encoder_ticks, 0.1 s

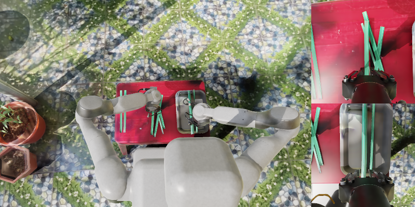R joints 13 40 -83 112 144 -20 60, 320 -171 88, -1 0 -100, 4 -100 0, 28. L joints -11 -64 81 -85 -149 23 -57, 415 81 34, -1 1 -100, -6 -100 -1, 13. Camera 47 56 1433, 29 0 -96, -2 -100 -1
2195,2505,1101,3321,3685,1823,2733,28,1927,1320,2969,1078,348,2313,1395,13

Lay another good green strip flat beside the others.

2195,2505,1101,3321,3685,1823,2733,28,1923,1327,2957,1066,348,2317,1386,6
